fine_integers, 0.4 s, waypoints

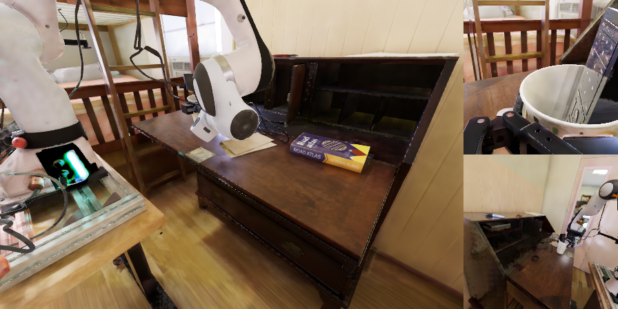R 394 -107 116, 40 92 -7, 92 -40 -1, 82. Camera -40 -647 273, 65 59 -48, 66 -75 -2
39364,-10665,11622,-15671,-10225,-14569,8203

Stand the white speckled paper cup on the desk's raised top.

41995,-10241,15146,-15952,-10145,-14678,8193
